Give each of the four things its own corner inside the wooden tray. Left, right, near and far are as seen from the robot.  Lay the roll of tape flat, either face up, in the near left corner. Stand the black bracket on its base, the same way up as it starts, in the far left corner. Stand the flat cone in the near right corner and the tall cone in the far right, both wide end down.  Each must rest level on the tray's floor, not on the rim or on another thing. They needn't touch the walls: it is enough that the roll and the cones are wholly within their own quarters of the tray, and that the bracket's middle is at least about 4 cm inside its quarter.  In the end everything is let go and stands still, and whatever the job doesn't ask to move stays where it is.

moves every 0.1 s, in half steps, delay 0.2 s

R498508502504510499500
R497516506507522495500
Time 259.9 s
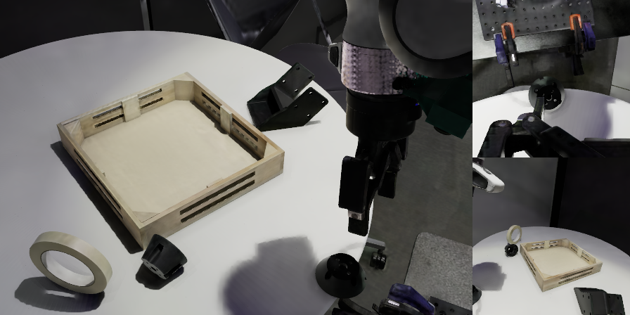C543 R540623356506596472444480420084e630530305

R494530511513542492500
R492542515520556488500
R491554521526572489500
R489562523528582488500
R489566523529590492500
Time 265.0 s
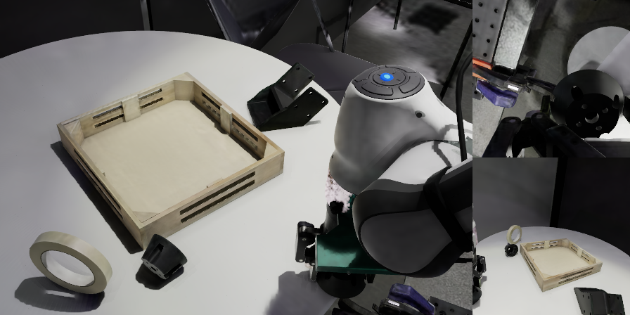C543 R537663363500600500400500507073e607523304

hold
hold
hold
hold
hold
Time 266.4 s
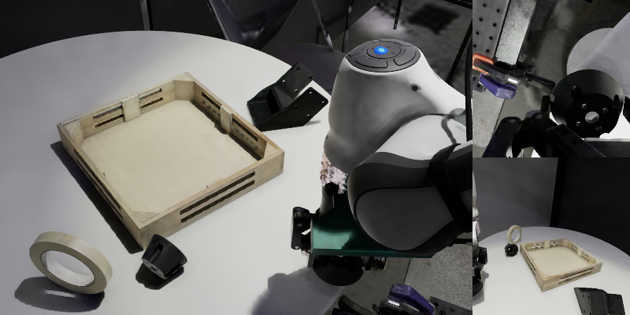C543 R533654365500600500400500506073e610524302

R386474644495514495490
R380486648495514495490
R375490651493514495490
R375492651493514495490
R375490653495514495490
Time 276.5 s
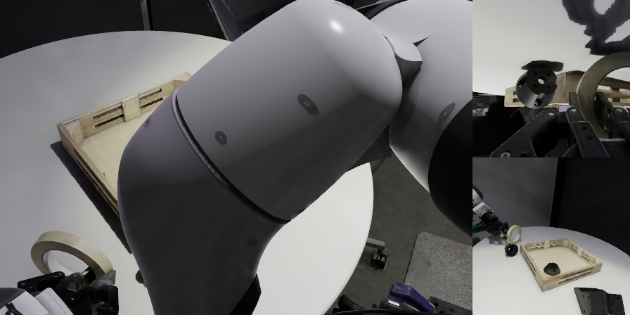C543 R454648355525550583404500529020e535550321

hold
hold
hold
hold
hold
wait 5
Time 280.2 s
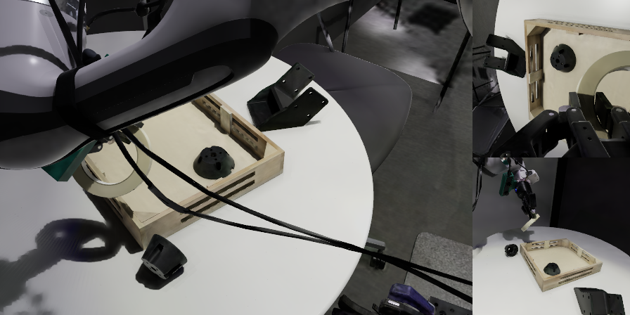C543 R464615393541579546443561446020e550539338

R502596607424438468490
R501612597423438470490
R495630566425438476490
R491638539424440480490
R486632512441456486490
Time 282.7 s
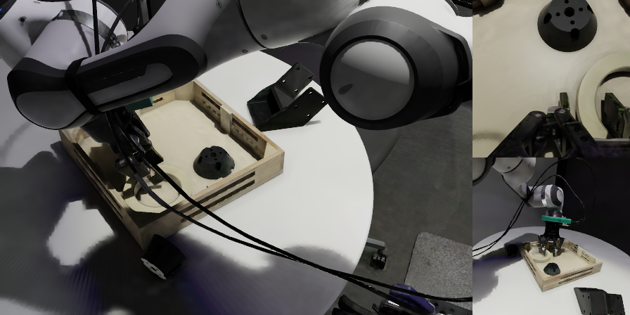C543 R466658414549587505512499401039e537567363

R502494498
R502494498
R502494500
R502494500
hold
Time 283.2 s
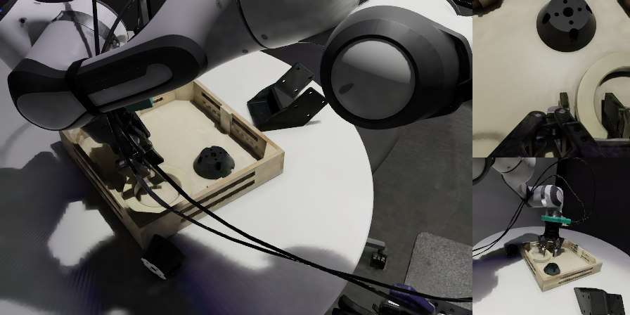C543 R466658413549587505512499401039e537566363

hold
hold
hold
hold
hold
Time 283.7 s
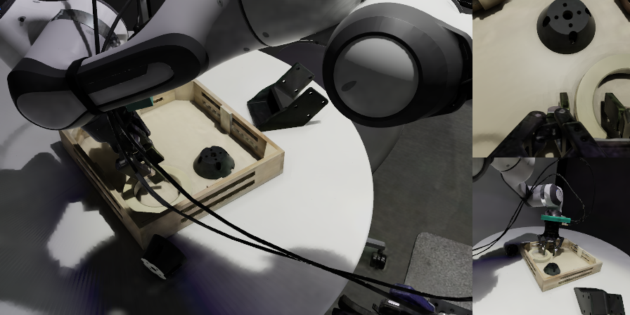C543 R466657413550587506512500401039e538565362

hold
R498478500
R498456500
R500420486503488496500
R504390468507476495500
R511394429512458487531
R522406396515442482531
R531438369518434472529
R537464360520430468520
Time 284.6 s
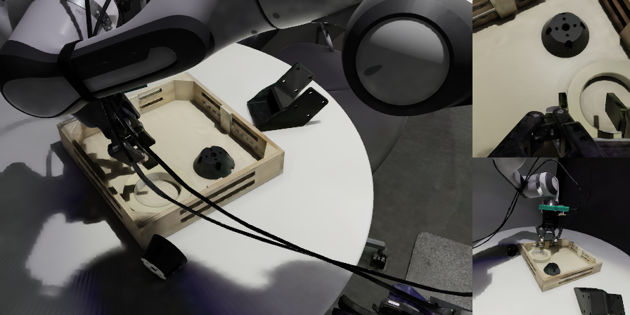C543 R465646411548587513519504402041e540559359

R539484360521432466511
R538494366521432464500
R535500375519438462500
R531502385517442460500
R526500409515454464500
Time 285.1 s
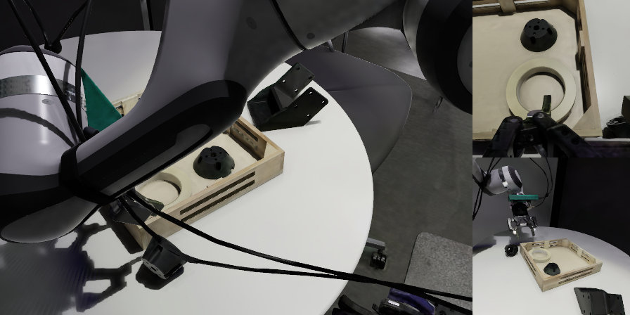C543 R468639381551573547561509421071e544545342

R521498430512464467500
R515492466507480477500
R507488491502490484500
R503486506499496490500
R500486512499498492500
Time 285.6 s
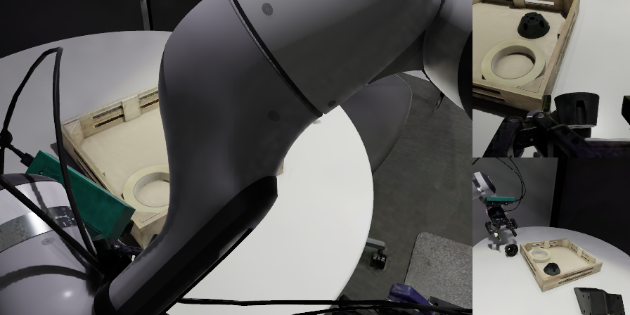C543 R471641364547559565580503440071e543543332

R499488510499500494500
R501488508499500494500
R497490506
R496490503
R494494499
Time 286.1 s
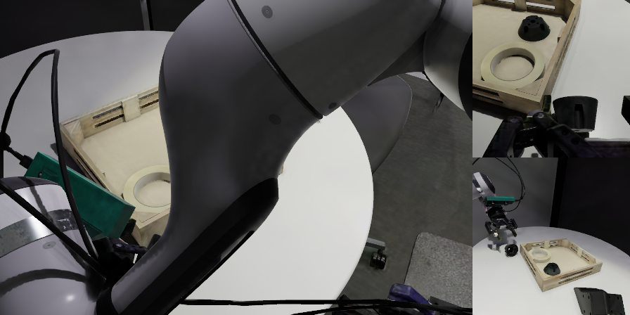C543 R472641365548557566580501441071e543543332

R494498497
R497502496
R499504496
R499504496
R501504496
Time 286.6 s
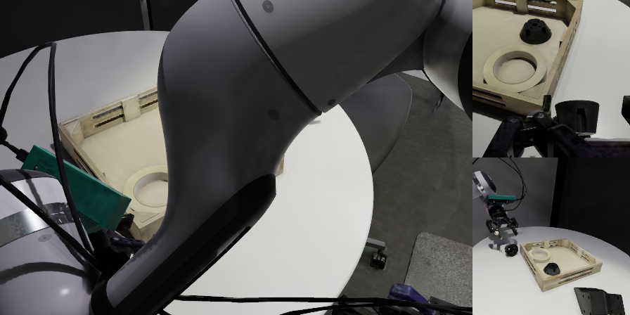C543 R472639365548557566581500441071e543543332

R501504496
R501504496
R500504498
R500504498
R500504498
R500504498
hold
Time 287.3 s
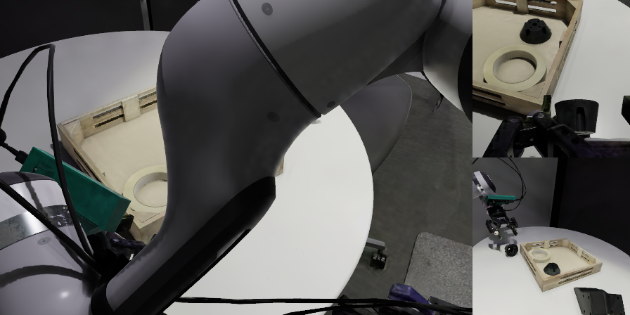C543 R472639365548557566581500441071e542543332

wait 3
R501518504
R503538506
R507560511
R508578515
R506580515
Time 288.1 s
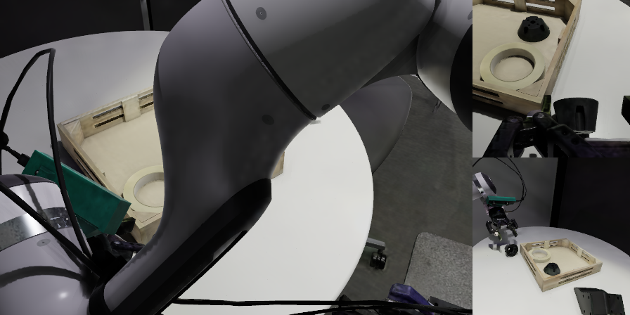C543 R472641365550557565580499440071e541544332

R504572515
R502556512501496504500
R500542512503494504500
R498526512503494506500
R497516510503494506500
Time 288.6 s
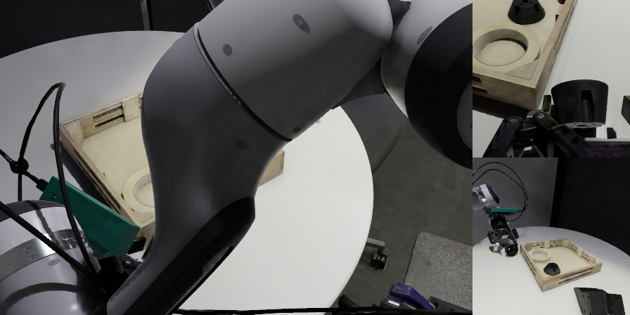C543 R474654367552557563579497438071e538549334

R497508508503494506500
R497506508503492506500
R497504508503492506500
R497504508503494504500
R501502506503494504460
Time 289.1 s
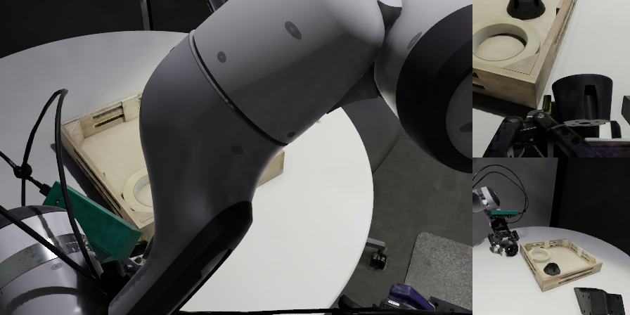C543 R474656367552557563579497438071e537550335

R503498504504496503460
R503496504502498502460
R504492503500500502460
R502492502500500502460
R502494502500500500460
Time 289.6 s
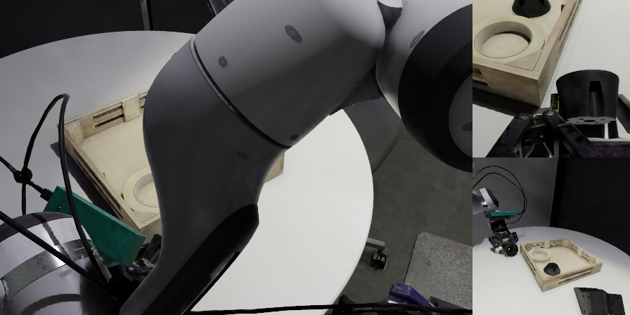C543 R474657368549557566580499441057e537549334

R502498500500500500460
hold
hold
hold
hold
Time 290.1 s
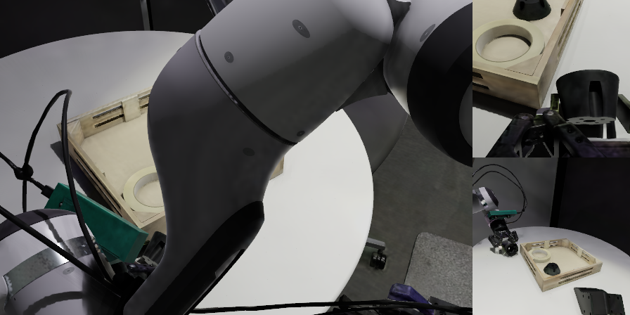C543 R474656368548557566581500441057e539548334

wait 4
R498478500502502502490
R498454500503504506490
R499418504513516524490
R501390506523528539490
R508386529533540559490
R516394548539548570490
R520418575540554578490
R520440593540556582490
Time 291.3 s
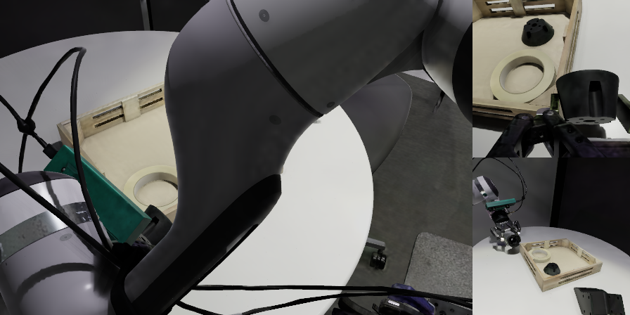C543 R471642371544559568570525433057e544542333

R516462607538556582490
R513474615538556582490
R509486618538556582490
R507492618537556584490
R505496616535556583490
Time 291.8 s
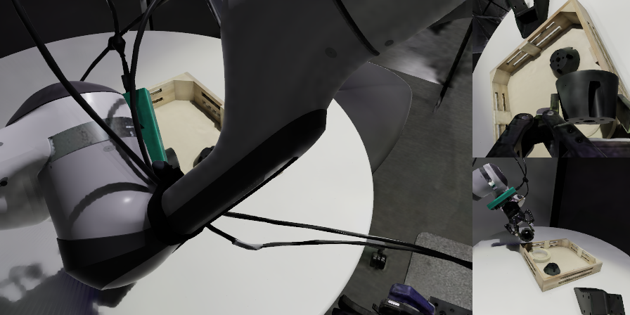C543 R473632390537563568518567428057e554535333

R503498615533556583490
R501498615531556583490
R499496617529558585490
R499500617527558584490
R497502617527558584490
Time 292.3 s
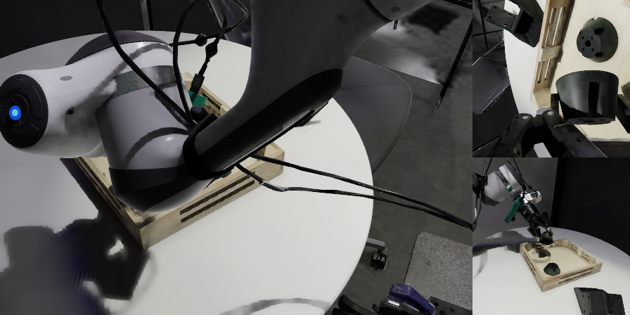C543 R473632414527566570455573449057e557534338

R495516614525560584490
R491534612523560584490
R486556609519560583490
R481572611517558583490
R479584596513548566490
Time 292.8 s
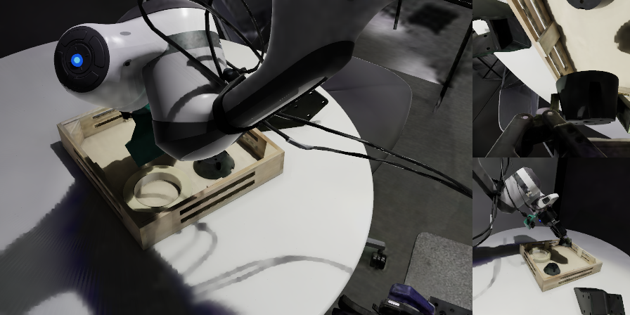C543 R474634435517568571409538485057e558535343

R477592584512536550490
R476588559508522529490
R472582541506512517490
R474564527505506507490
R475550521
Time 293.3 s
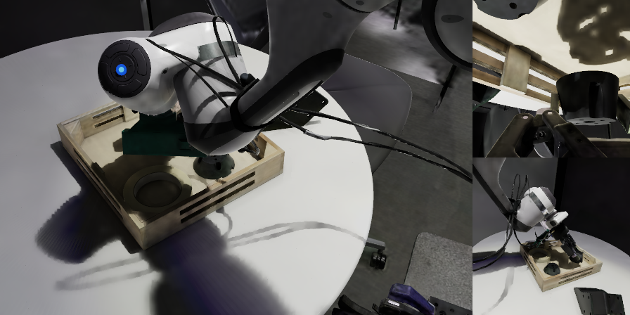C543 R475647449511569572401504512057e554540351

R477530519
R480516517
R482506516
R482502514
R482502514
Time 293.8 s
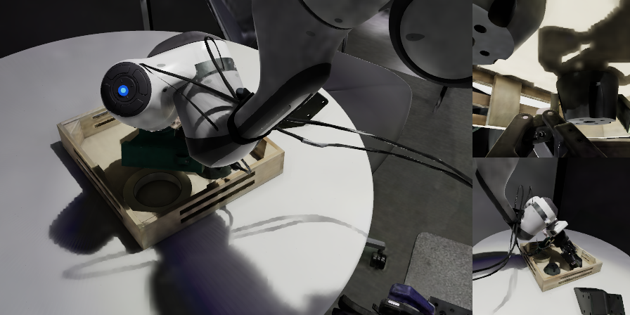C543 R474656450511569572401500515057e550545354

R484504512
R487504510504498499520
R491506507502500498520
R493504505502500500520
R498500502500500500512
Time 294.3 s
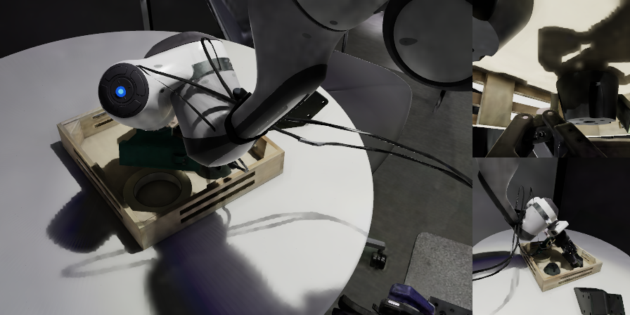C543 R473656452510568573401500514057e549546354

hold
R504498499
R504498499
R504498499
R504498497
R503498496
R503498496
R503498496
R503498496
R503498496
R503498496
R503498496
R503498496
R503498496
R504498497
R504500497
R504500497
R504502497
hold
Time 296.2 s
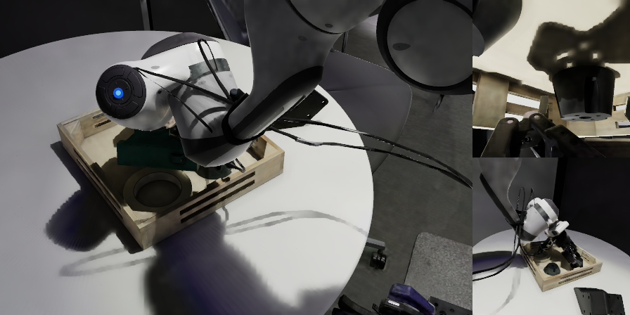C543 R472656452510567573401500514076e548547354

hold
hold
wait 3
R498478502
R500458502500498498500
R511428506491488489500
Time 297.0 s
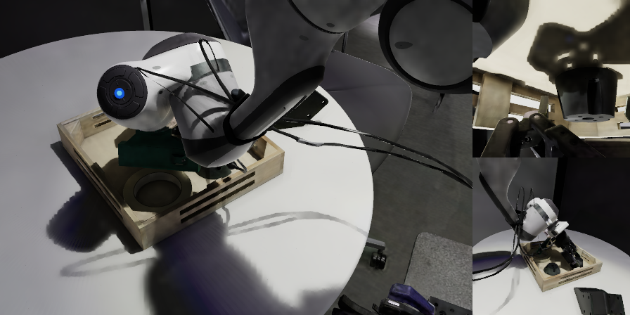C543 R472656452510568573401500514076e549546354

R523408507483476478500
R552416515470460464500
R574434520463448457500
R565462515470456466500
R570480517468448466460
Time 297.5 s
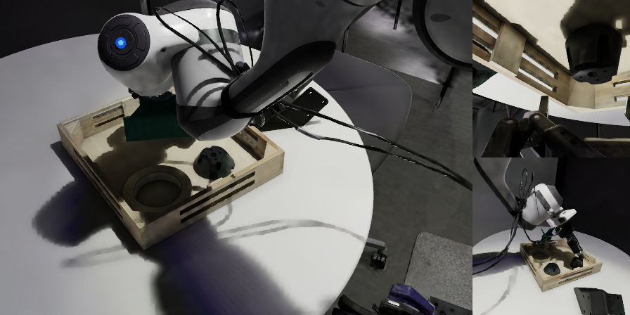C543 R475644454510574567401513500076e555541353

R569492513466444465460
R555498509471452472463
R560492516469448474473
R543494512478460481482
R551492515475450478492
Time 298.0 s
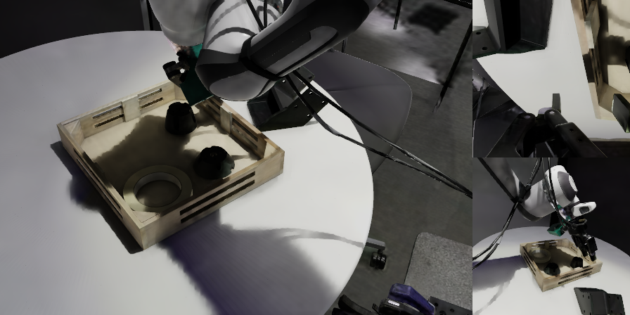C543 R488639457509584553411531466049e565536354

R537494511480462485500
R551492515476452483500
R541492513481462487500
R558490518474450482500
R568488521470440480500
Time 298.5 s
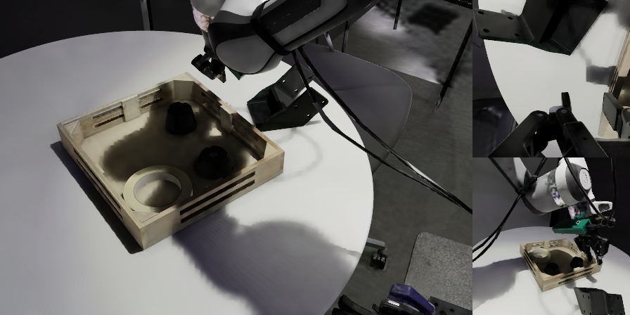C543 R497637460506591541429533438036e571534355

R558490516474450482500
R565484525472442484500
R569482527468432486500
R578478533462420485500
R584476539461416489500
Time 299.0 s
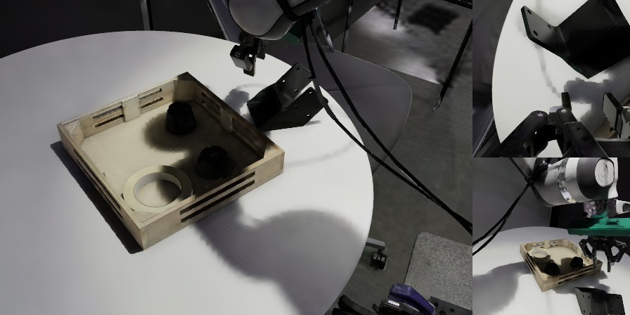C543 R507636462503596529455527415036e576533356

R579478543463418493500
R557488540468432498500
R539496537474444501500
R514506530482466502500
R499508524488482502500
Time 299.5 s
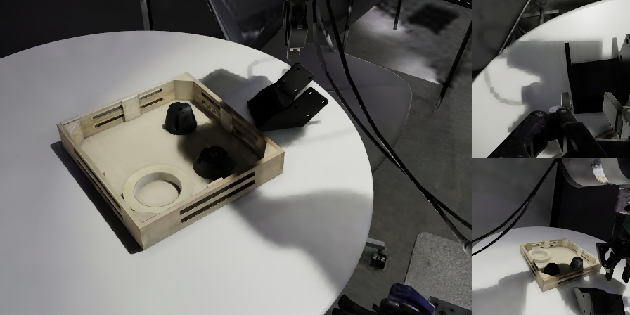C543 R525630466501600506508506401036e582533360

R491510521494494501500
R490508517
R494506517
R496506518
R498506518
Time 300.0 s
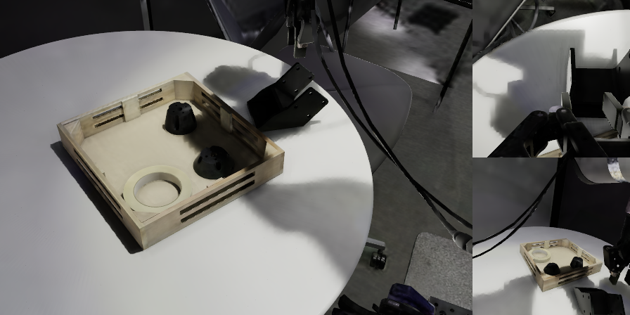C543 R527631467500600501521501402036e582535364

R498504516
R499502510
R499500504
hold
R502496498
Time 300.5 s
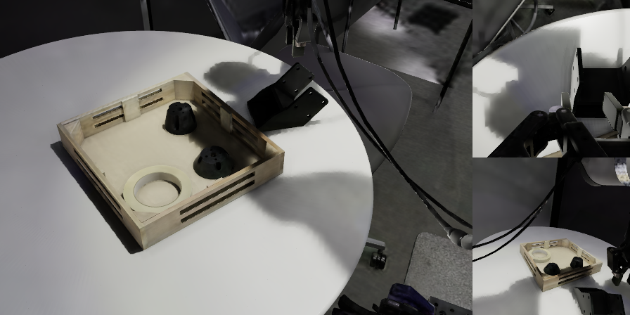C543 R526632469500600500520500402036e582537366

R503498496
R504498497
R504498497
R504498497
R504498497
R504498497
R504498497
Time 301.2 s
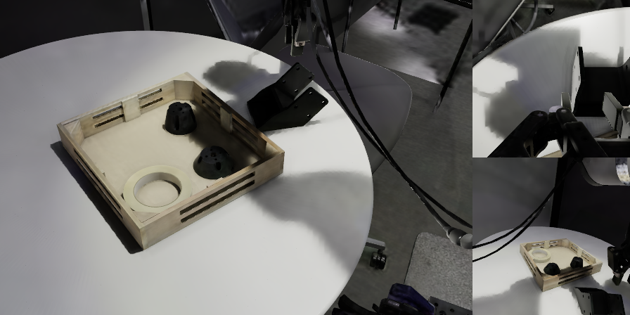C543 R526632470500600500519500402036e582537367

R503498496
R503498496
R503498496
R503500496
R503500496
R503502496
